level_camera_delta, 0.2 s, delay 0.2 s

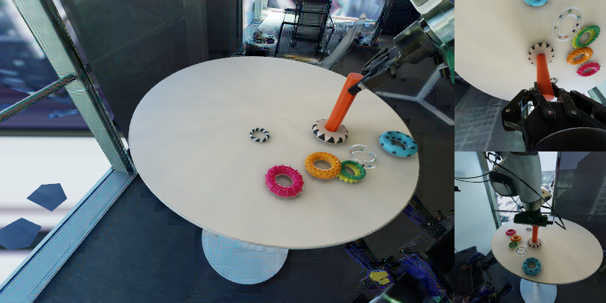R 336 290 517, -48 85 22, -42 0 -91, 40. Camera 457, 1 72 69, 100 -2 0

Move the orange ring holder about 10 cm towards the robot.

R498500505500500500460
